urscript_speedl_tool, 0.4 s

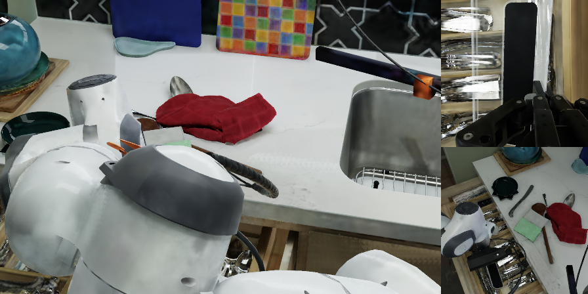R -120 799 852, 18 98 -7, -34 0 -94, 4. Camera 749, 0 55 84, 100 0 0

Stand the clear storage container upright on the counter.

speedl(in_tool([0.043, -0.034, -0.226, -0.01, 0.05, 0.46]), a=5)
rq_move(255)
